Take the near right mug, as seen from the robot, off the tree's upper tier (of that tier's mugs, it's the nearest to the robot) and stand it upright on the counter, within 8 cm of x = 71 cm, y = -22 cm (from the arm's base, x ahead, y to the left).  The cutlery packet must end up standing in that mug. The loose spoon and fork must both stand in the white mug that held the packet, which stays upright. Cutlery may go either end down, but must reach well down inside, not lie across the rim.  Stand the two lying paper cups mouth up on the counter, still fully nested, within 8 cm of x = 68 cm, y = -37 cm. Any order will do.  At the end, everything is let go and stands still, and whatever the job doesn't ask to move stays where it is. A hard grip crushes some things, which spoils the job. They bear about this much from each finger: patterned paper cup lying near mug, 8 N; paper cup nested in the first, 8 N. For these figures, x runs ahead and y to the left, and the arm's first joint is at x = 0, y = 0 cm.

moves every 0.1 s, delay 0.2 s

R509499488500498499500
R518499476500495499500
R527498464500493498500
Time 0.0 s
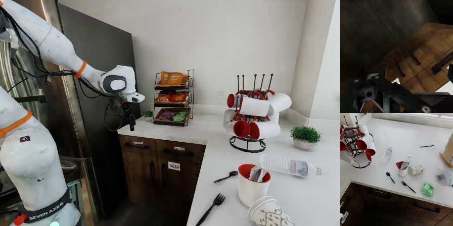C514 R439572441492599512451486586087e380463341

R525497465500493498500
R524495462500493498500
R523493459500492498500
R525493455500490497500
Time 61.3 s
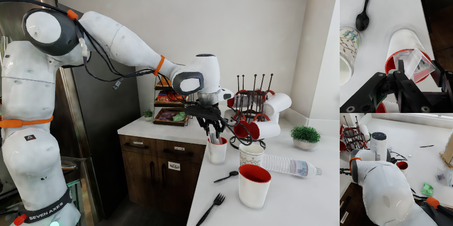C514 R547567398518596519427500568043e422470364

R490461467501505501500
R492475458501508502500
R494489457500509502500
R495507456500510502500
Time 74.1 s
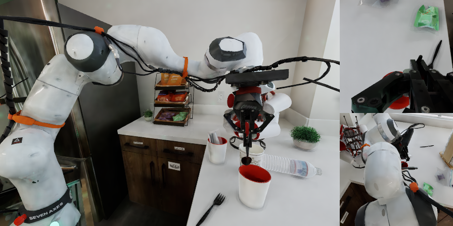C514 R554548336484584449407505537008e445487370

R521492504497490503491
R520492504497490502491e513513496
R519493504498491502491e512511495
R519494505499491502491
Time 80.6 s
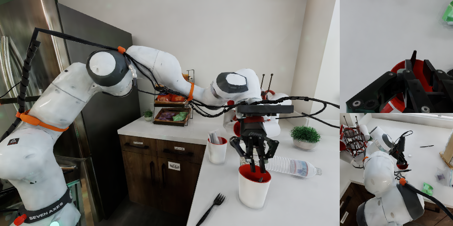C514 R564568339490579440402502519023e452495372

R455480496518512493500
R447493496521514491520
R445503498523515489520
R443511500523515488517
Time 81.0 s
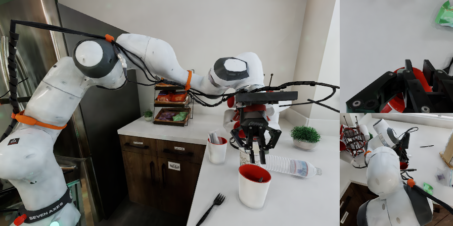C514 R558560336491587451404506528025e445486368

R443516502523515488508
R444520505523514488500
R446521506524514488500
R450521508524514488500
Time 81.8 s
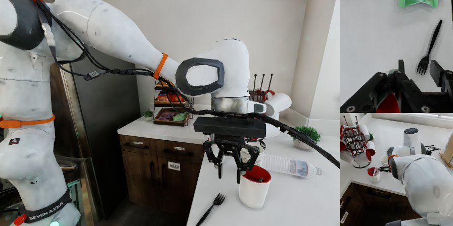C514 R538570331503599489417509555043e422468351

R477512509515509492500
R481510509514508492500
R484510508514507492500
R486506505510504494500
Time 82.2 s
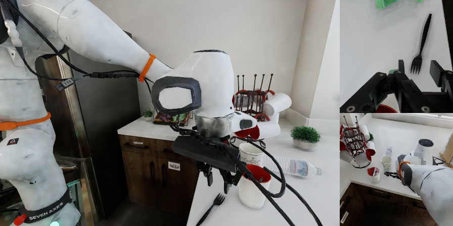C514 R531576331512599504425506566043e414465344

R488504504509503494500
R490502505508502494500
R491502506508502494500
R490503505508502495500
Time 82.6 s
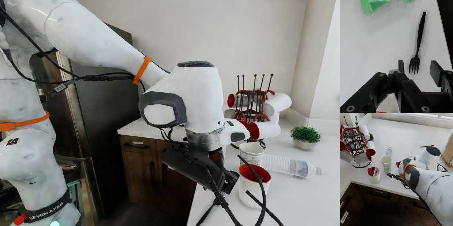C514 R528580331519597513431503573043e411464342

R490502504508501495500
R491502504508501495500
R493500504506500495500
R494497505504499496500
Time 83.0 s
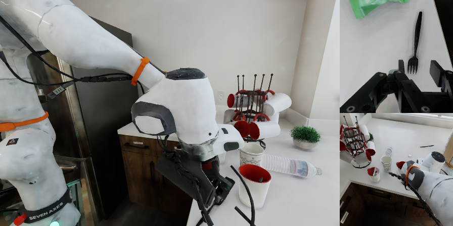C514 R526582331523595519435501576043e410464341

R496495506502498497500
R497494507502498498500
R498494506502498498500
R498494506502498498500
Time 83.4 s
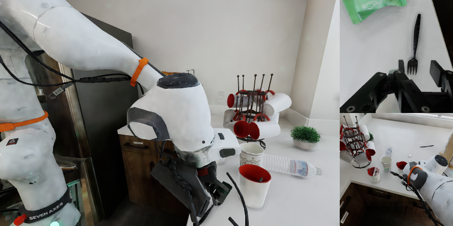C514 R525583331525595521436500576043e409464340

R498495506
R498496505
R499498504
R500500502
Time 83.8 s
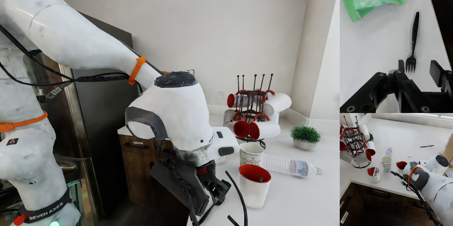C514 R525582332526594522435500576043e408464339

hold
hold
hold
hold
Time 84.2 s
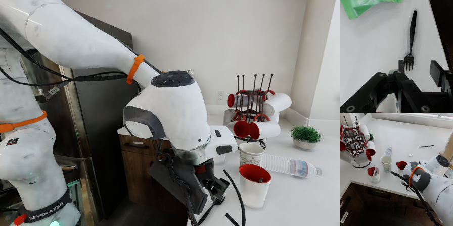C514 R524581333526594523434500575043e406464339

R501501499
R501501498
R501501498
R501501498
R501501498
R501501498
R501501498
R501501498
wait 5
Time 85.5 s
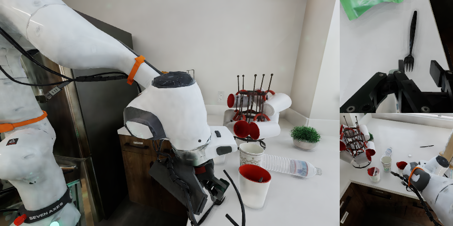C514 R524582332526594523434500575043e407464339

R497513498503499496500
R493526496507498492500
R491526496506498492500
R489532494505498493500
R491530497504498494500
R493527500504498495500
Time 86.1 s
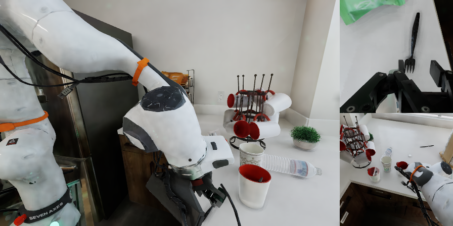C514 R524588331532590529434499575043e410464341

R495525501501498497500
R497522502
R498518503
R499512503
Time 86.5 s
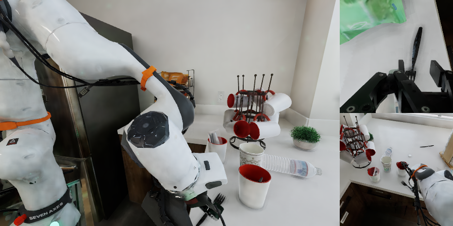C514 R522595331536588532434500575043e415465344

R500509502
R502508503
R502508503
R502505503
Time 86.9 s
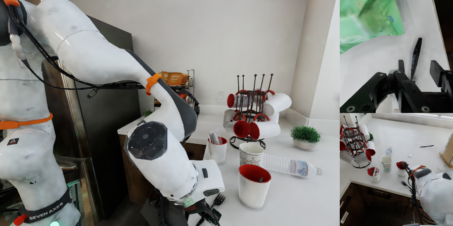C514 R522599331535588532433500575043e418466346

R502506504
R503506504
R503504505
R502503505
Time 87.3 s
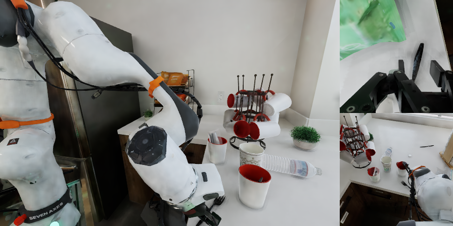C514 R522601330536588531434500575043e420467347

R502500505
R502499505
R502498505
R502498505
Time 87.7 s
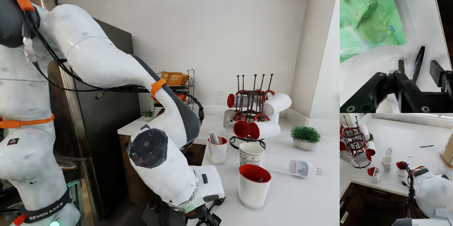C514 R522603330535588531434501575043e422468348

R501498505
R501499504
R500499502
hold
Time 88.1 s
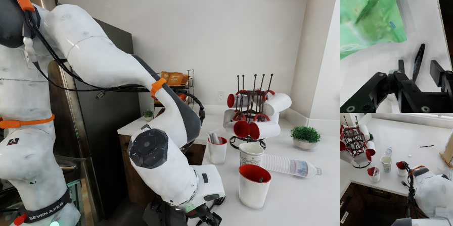C514 R522602331536588532433501574043e422468348

hold
hold
hold
R499500499500500500460
R500500499500500500460
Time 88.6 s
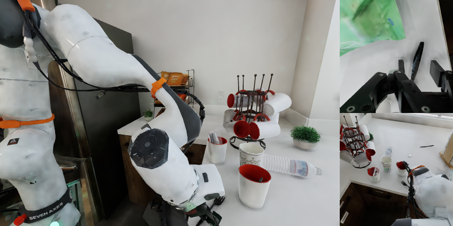C514 R522602332536588532432500574043e422468348

R500500500500500500460
R500500500500500500470
R500500500500500500479
R500500500500500500489
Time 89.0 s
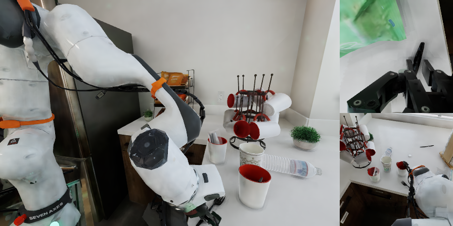C514 R522602332536588533432500574010e422468348

R500500500500500500491
R500500500500500500491
R500500500500500500491
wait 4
R497486499497502502491
R494473498493503504491
R494462499489504507491
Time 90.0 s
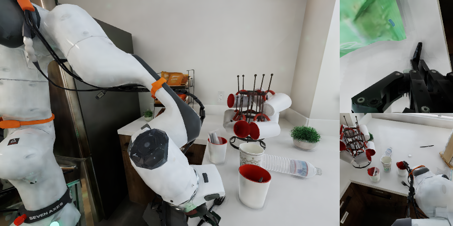C514 R522602331535588532432500574008e420467348

R496463503491504505491
R496460508492505505491
R495470507494505503491
R497465507490505506491
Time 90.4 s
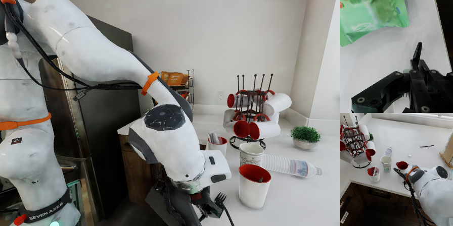C514 R522595330528593522433503574008e415465345

R500460510487505509491
R504453512484503513491
R511446510483502513491
R516443504481500514491
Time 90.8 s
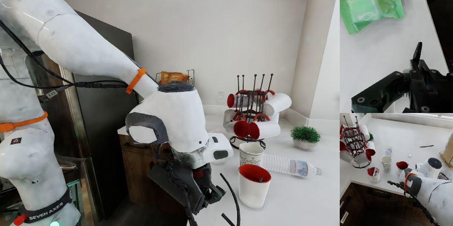C514 R522585332518598509434505575008e409464341

R519444500480497514491
R522445497479494514491
R526448496479491514491
R530450496478490514491
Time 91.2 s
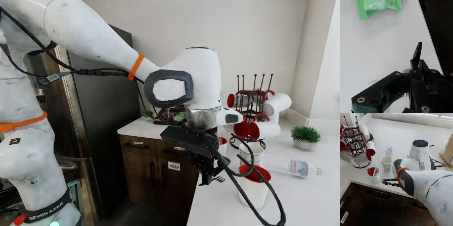C514 R524571335505600496430506571008e409464342

R532451496478488515491
R537455495478485515491
R541458494479484514491
R548470493479483513491
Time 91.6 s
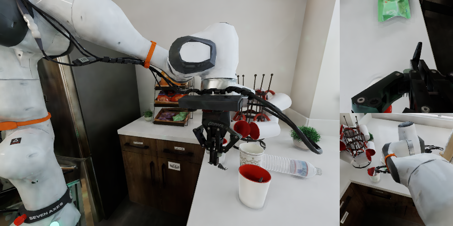C514 R530555335491597477420506559008e419467351

R554479492480482511491
R545488492484486508491
R545493491485487507491
R543494489487487506491
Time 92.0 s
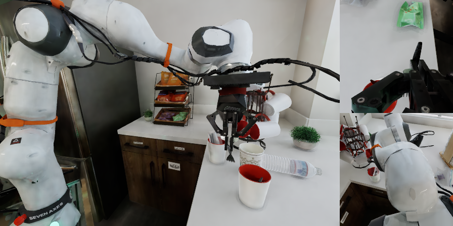C514 R542548336486591461410505543008e432474360

R542492489488488506491
R532492490490491504491
R529492491491493503491
R526492492492494503491
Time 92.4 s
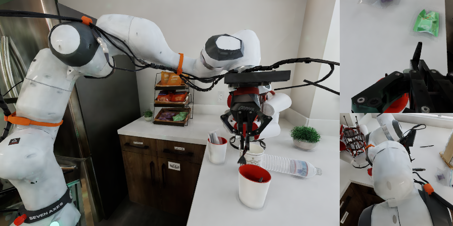C514 R551548335486586451405502531008e441482365

R524492492493494502491
R523493492493495502491
R520493492494495501491
R518494493494496501491
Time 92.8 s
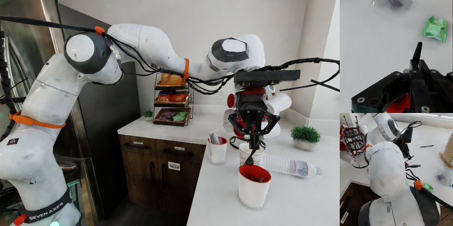C514 R556548334486583446403500525008e446487367

R517494493494496501491
R517493493495496501491
R515494493495497500491
R512494493496498500491
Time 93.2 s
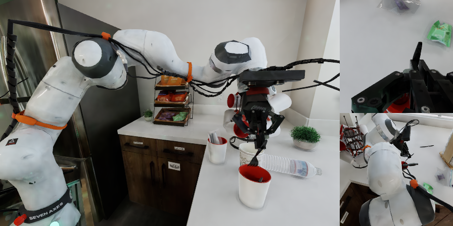C514 R560548334487581442402499520008e449490368

R509494493497500499491
R507494493
R506494493
R506495493
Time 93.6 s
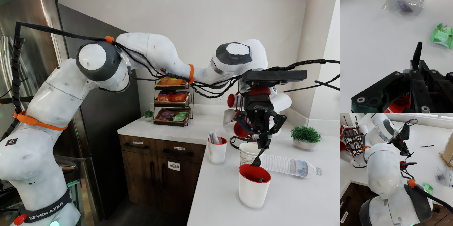C514 R561548334487580441402499519008e451492368

R505496494
R503498496
R502499499
hold
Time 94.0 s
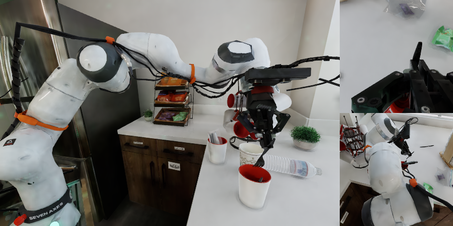C514 R563546332488579440402499519008e452493368

R500500502
hold
hold
hold
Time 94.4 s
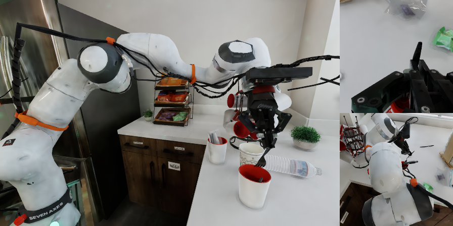C514 R563546332488579440402500519008e452493367

hold
R499513503
R499525507
R500538510
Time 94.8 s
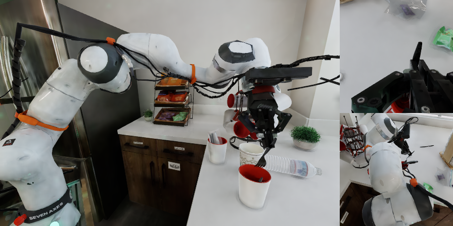C514 R563546332488579440402500520008e453494368

R501546512
R502541509
R501537508
R501531507
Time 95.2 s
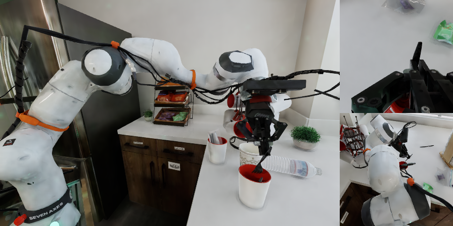C514 R563557335486578439402499521008e454496369

R501527507
R501524506502498498491
R501521506502498498491
R500519505
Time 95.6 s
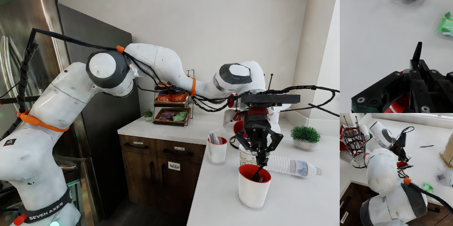C514 R564564337486577438402499520008e454497370

R500517505
R500516504
R500515504
R500515504
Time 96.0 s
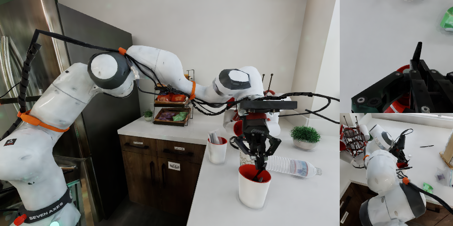C514 R564568338487577438402499520008e455498371

R500513503
R500511503
R500508503
R500507503
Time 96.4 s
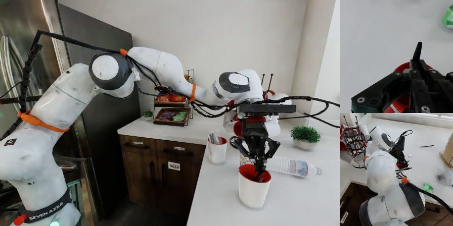C514 R564570338487577438402499520008e455499371

R499506503503499499491
R499506502503499499515
R498505502503500499515
R498503502502500499514
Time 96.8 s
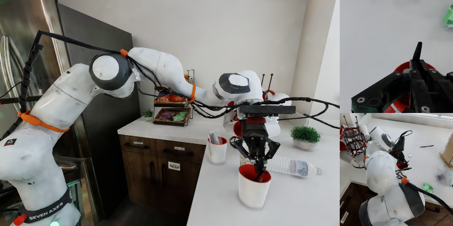C514 R564571338488577438402500519008e455499371

R497500502502500499506
R497498501
R497496500
R497496499
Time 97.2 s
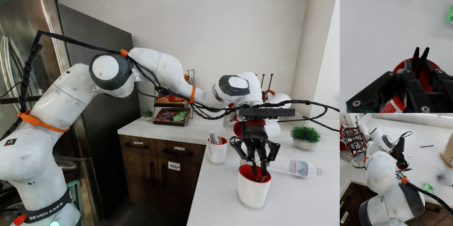C514 R564573339489579439402500519023e455498371

R499498499
hold
hold
hold
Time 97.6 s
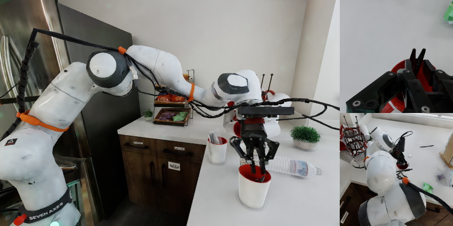C514 R563572339489579440402500519023e454497371

hold
hold
hold
hold
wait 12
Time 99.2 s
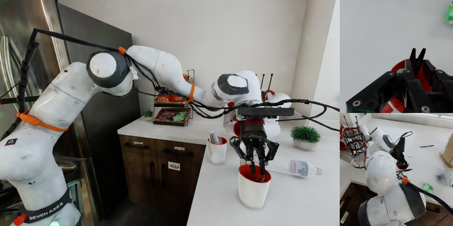C514 R563572339489579440402500519023e454497371

hold
hold
hold
hold
hold
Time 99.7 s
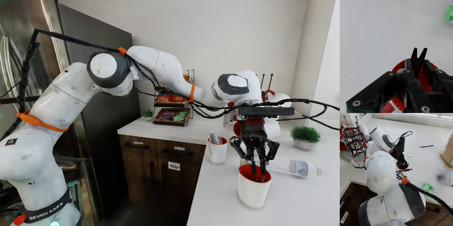C514 R564572339489579440402501519023e454497372

R499487500
R499475500
R498463500
R496456500
R494448500501500502540
R493443500501500503540
